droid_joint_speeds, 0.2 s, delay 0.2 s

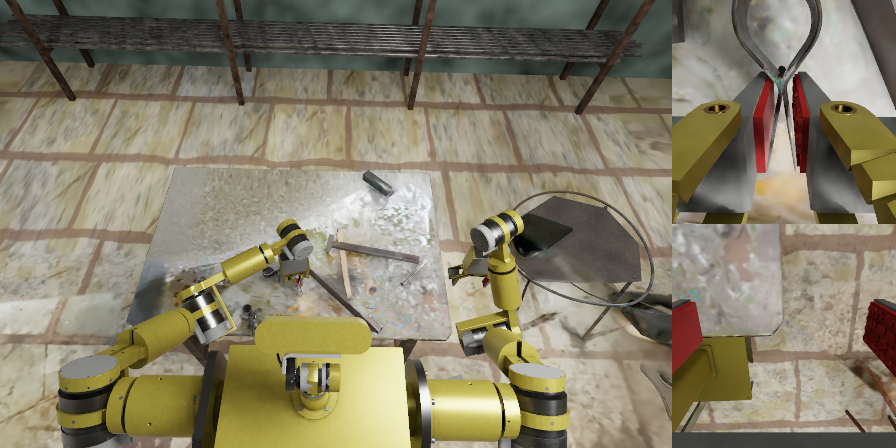R joints -58 83 -107 117 23 -142 -148, 416 -442 227, 4 -1 -100, -3 -100 0, 83. L joints -132 -108 150 -53 -28 88 -70, 499 91 47, 1 -3 -100, 23 -97 3, 10. Camera -143 -24 1363, 56 -1 -83, 1 -100 2

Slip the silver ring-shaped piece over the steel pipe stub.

[0.00, 0.00, 0.00, 0.00, 0.00, 0.00, 0.00, 0.00, -0.05, 0.00, -0.02, -0.09, -0.04, 0.11, -0.02, 1.00]
